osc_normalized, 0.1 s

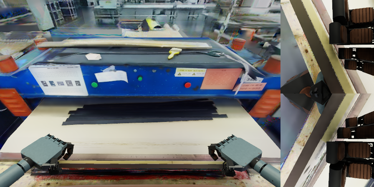R 315 -357 69, -18 -13 -97, -98 1 18, 32, tips -73 -68 112, -79 -123 116, -44 -103 98, -14 -81 61, 6 -92 54. L 323 341 71, -18 13 -98, 98 0 -18, 32, tips -72 68 112, -73 118 110, -42 104 95, -12 82 61, 8 92 54. Base. Camera 53 0 678, 78 -1 -63, -1 -100 0

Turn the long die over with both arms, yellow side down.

[0.034, 0.002, 0.001, 0.002, 0.104, 0.002, 0.93, 0.000, 0.000, 0.000, 0.000, 0.000, 0.000, 0.000, 0.000, 0.000, 0.000, 0.000, 0.000, 0.000, 0.000, 0.000, 0.037, 0.003, 0.001, 0.003, 0.107, -0.005, 0.94, 0.000, 0.000, 0.000, 0.000, 0.000, 0.000, 0.002, -0.006, -0.005, 0.000, 0.000, 0.000, 0.000, 0.002, 0.006, 0.001, 0.000, 0.001]
